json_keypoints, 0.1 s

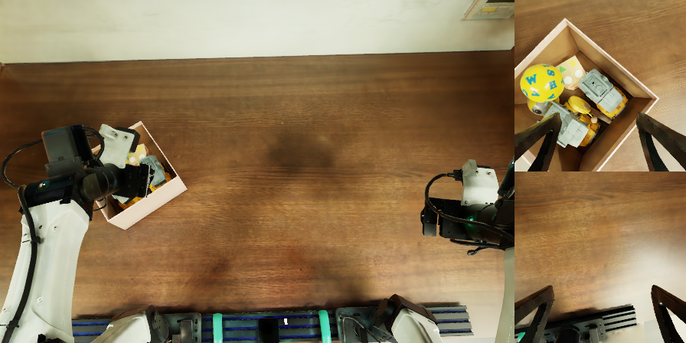R 193 -353 196, 26 -14 -96, -15 -98 10, 95. L 329 288 151, 50 -12 -86, -22 -97 1, 77. Camera 71 25 792, 36 -1 -93, -3 -100 0
{"right": {"points": [162.0, -337.0, 310.4, 202.2, -296.9, 190.1, 184.5, -409.6, 201.3]}, "left": {"points": [268.5, 303.0, 253.9, 317.8, 240.8, 151.6, 339.4, 335.5, 150.6]}}

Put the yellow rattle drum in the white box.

{"right": {"points": [162.2, -336.8, 310.5, 202.4, -296.8, 190.2, 184.7, -409.4, 201.4]}, "left": {"points": [256.3, 300.9, 259.4, 305.8, 238.0, 157.5, 327.9, 333.4, 156.4]}}
